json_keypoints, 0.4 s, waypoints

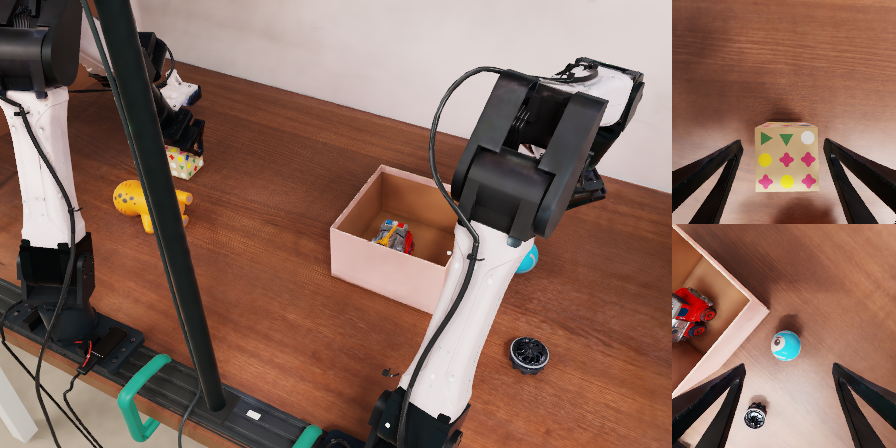R 439 -271 132, 23 24 -94, 68 -73 -2, 88. L 410 386 51, 44 4 -90, 8 -100 0, 84. Camera -318 -332 717, 66 35 -66, 46 -89 0
{"right": {"points": [410.9, -300.1, 245.5, 402.0, -232.1, 133.2, 475.7, -310.8, 131.5]}, "left": {"points": [357.8, 381.4, 159.2, 414.7, 334.2, 51.3, 406.0, 438.1, 51.6]}}

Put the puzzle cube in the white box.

{"right": {"points": [412.6, -295.9, 245.1, 402.5, -229.1, 132.2, 478.1, -305.7, 131.4]}, "left": {"points": [350.3, 378.2, 150.5, 405.2, 329.9, 41.8, 395.4, 434.5, 41.2]}}
